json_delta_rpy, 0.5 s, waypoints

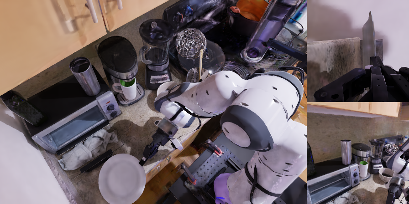R 356 227 97, -12 96 -27, 7 28 96, 2. Camera 202 303 1006, 33 -32 -89, -70 -72 0

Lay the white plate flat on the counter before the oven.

{"arm": {"position": {"x": -1.3, "y": 0.1, "z": -27.6}, "rotation": {"roll": 0.3, "pitch": -1.2, "yaw": 0.2}}}
